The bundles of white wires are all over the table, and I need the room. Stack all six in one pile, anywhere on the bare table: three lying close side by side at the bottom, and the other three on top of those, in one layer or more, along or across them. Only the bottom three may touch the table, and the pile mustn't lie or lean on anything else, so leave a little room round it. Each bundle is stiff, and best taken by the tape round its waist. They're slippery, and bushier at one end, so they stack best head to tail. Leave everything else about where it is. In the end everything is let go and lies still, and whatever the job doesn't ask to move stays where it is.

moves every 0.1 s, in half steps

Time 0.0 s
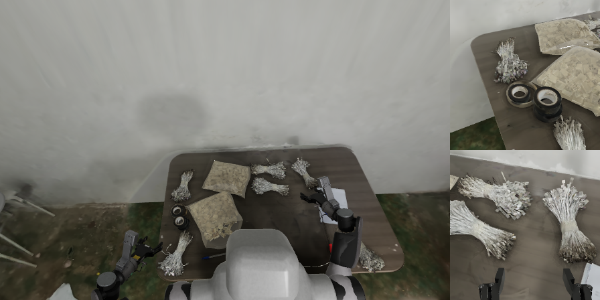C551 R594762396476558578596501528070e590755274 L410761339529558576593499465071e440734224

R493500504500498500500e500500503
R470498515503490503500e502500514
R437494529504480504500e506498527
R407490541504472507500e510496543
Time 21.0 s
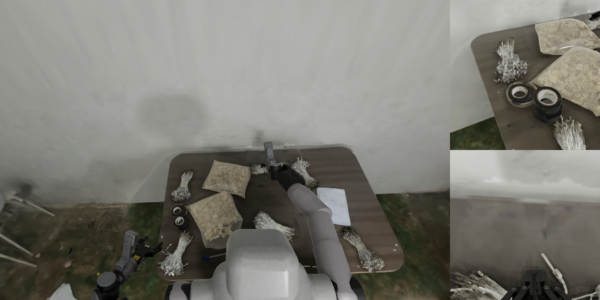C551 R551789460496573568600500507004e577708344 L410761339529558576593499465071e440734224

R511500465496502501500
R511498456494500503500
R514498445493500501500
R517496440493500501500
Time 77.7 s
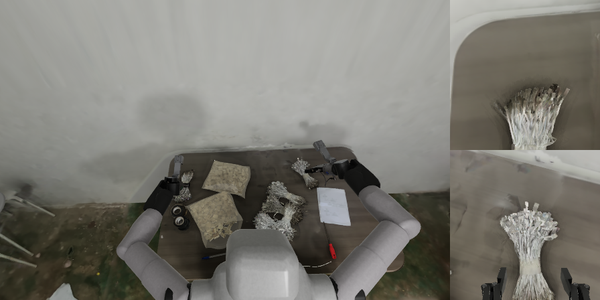C551 R607764433482582555595500531066e626680322 L430788425502586551600501494034e409710316

L500490494
L499472496
L497454500
L497426508
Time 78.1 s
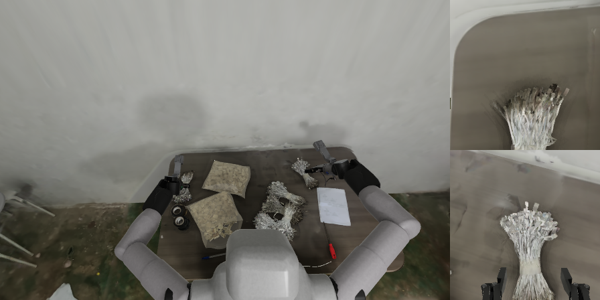C551 R607764433482582555595500531066e626680322 L430784423502588548600501494034e408709315

L497408514
L520392506504516499490
L543382496504530499490
L530418499506520497490
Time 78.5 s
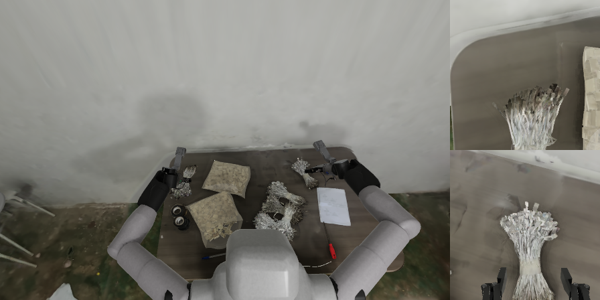C551 R607764433482582555595500531066e626680322 L436767421509588547598500482034e405703314

L506462506506506500490e492478497
L493488504e496486498
L496486507
L497486508
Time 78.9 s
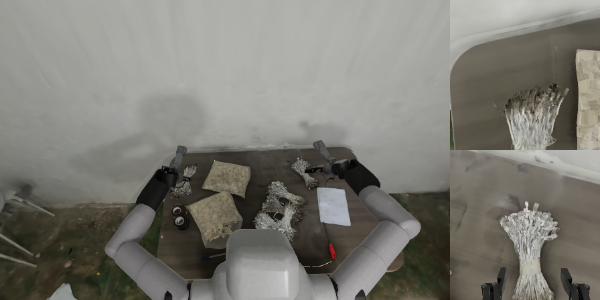C551 R607764433482582555595500531066e626680322 L436765421509587548598501480034e404701314

L497488508
L497490506
L498492504
L499496501
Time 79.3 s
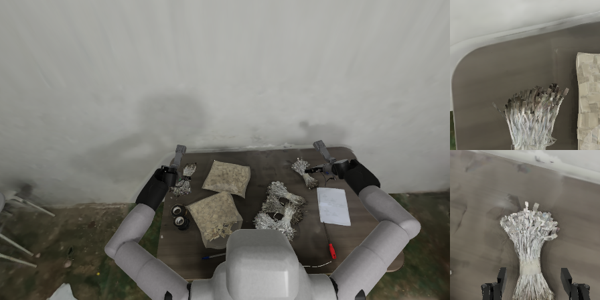C551 R607764433482582555595500531066e626680322 L436764422509587549598501480034e404701314

hold
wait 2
L511500503501502499490e503500503
L542500512503508494490e510502513
L586500521504520493490e522502526
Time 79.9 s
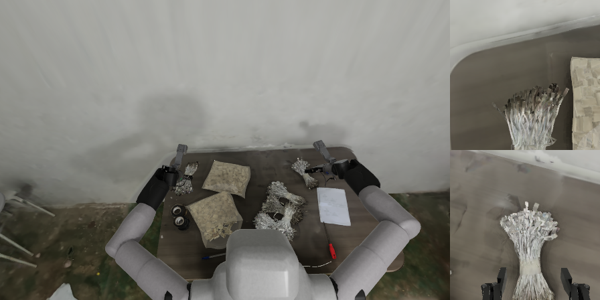C551 R607764433482582555595500531066e626680322 L441763424513586550597499477034e405701316

L634498528507530490490e534502542
L669494527509540489490e545500551
L700490517510548488490e556498557
L725486502510556488490e566496561
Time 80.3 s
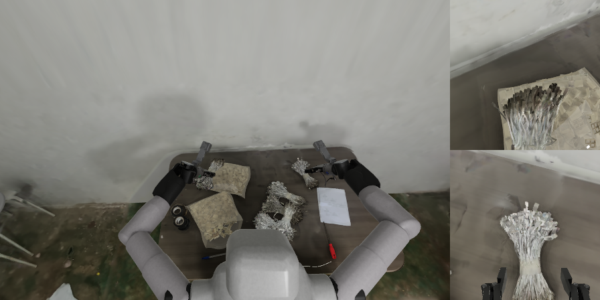C551 R607764433482582555595500531066e626680322 L476761428535580549586494449034e415700325

L740484480510566490490e576492563
L743484454510572493490e583486562
L735488426509574497490e589480556
L716494400508578503490e591476549
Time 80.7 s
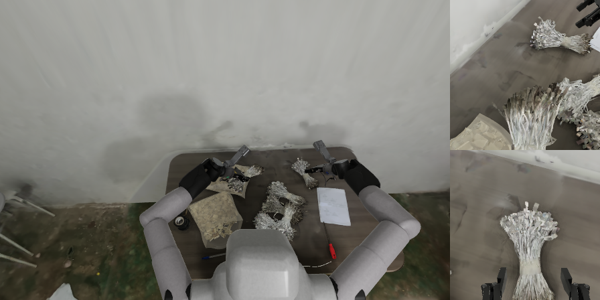C551 R607764433482582555595500531066e626680322 L523758417559575530549496413034e431698337

L690500381507580507490e592474542
L656510371505576511490e591474535
L622518370504572516490e588472526
L590524377502566520490e582474519
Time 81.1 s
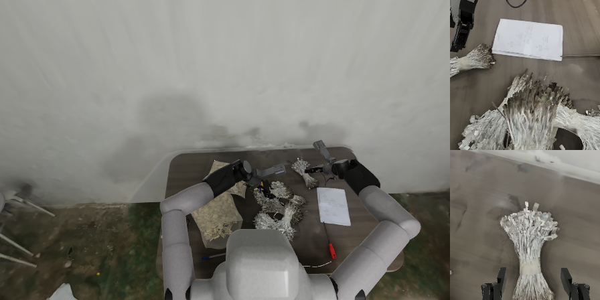C551 R607764433482582555595500531066e626680322 L552760391560580499497501400034e448693343

L559524394504558521490e573476513
L536522413504546518490e559480507
L520518437501534516490e542486504
L508514462501520510490e527492502
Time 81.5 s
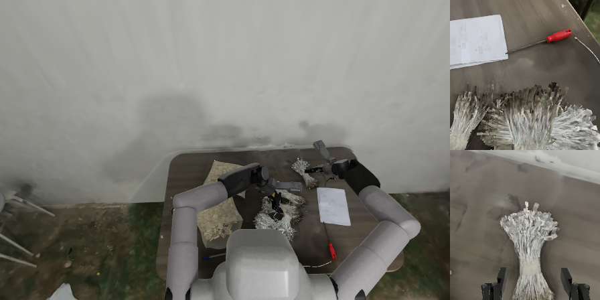C551 R607764433482582555595500531066e626680322 L559764375548586484468500405034e458689345

L503506486501508504490e511496500
L500504497
L500502497
L500502497
L500504497
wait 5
L504512499
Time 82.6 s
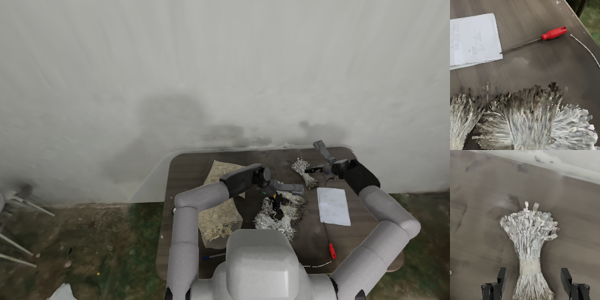C551 R607764433482582555595500531066e626680322 L559764375547587483466500406034e459689345

L507522496
L510530493497498500490
L509528495
L506528497
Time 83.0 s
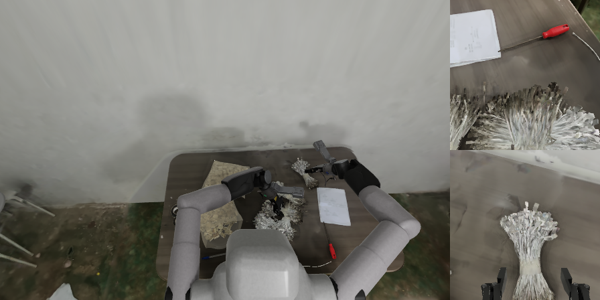C551 R607764433482582555595500531066e626680322 L561769374547587483466499406034e461692344

L503530500
L500524500
L500518500
L501514501
